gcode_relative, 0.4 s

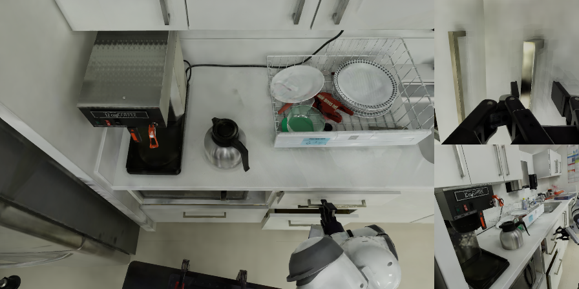R 518 -396 -105, 85 14 -51, 50 8 86, 43. Camera 168 -31 1023, 45 8 -89, 15 -99 -1

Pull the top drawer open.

G91 G1 X0.3 Y0.1 Z0.0 A0.0 B0.0 C0.0 S43.5
